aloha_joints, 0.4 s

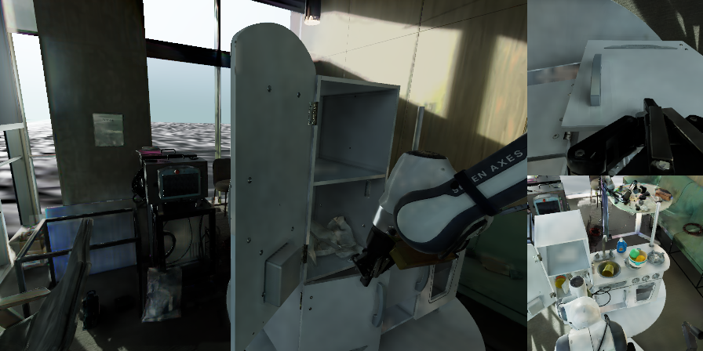R joints 4 -21 -3 -158 -2 154 10, 442 13 353, 28 2 -96, 14 99 6, 0. Camera 60 506 743, 86 -45 -22, -46 -89 3
[0.063, -0.359, -0.047, -2.763, -0.037, 2.682, 0.183, 0.00]

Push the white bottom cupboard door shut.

[0.048, -0.321, -0.063, -2.757, -0.078, 2.761, 0.096, 0.00]
